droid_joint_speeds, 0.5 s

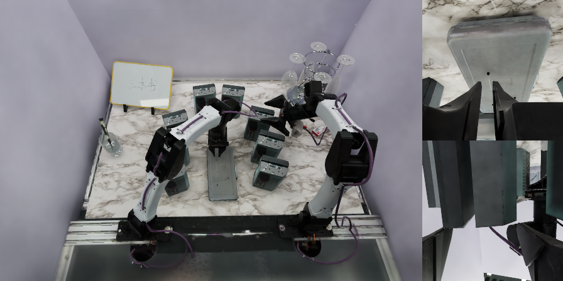R joints -4 106 84 -51 -48 114, 414 -178 185, 23 74 -63, -95 32 2, 86. L joints -41 127 112 -75 1 -39, 291 23 78, -1 0 -100, -5 -100 0, 17. Camera -146 61 940, 50 -1 -87, -2 -100 1

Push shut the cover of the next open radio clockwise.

[0.00, 0.00, 0.00, 0.01, 0.00, 0.00, 0.05, 0.00, 0.00, 0.00, 0.01, 0.01, -0.01, 0.81]
